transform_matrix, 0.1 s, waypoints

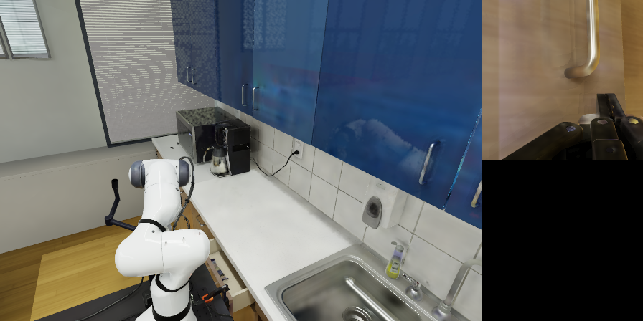R 189 377 -124, 68 -41 -60, -66 0 -75, 0. Camera -70 -620 941, 41 81 -42, 89 -45 0
matrix: -0.306 -0.663 0.683 0.189 -0.911 -0.004 -0.412 0.377 0.275 -0.749 -0.603 -0.124; gripper: 0.000

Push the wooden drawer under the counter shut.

matrix: -0.311 -0.650 0.693 0.191 -0.906 -0.018 -0.422 0.378 0.287 -0.760 -0.584 -0.129
